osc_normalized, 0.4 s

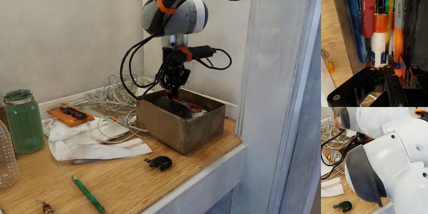R 690 -288 105, 2 -1 -100, 23 97 0, 17. Camera 141 387 424, 62 -69 -39, -74 -67 0

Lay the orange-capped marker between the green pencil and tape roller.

[-0.001, 0.001, -0.047, -0.002, 0.002, 0.004, 0.61]
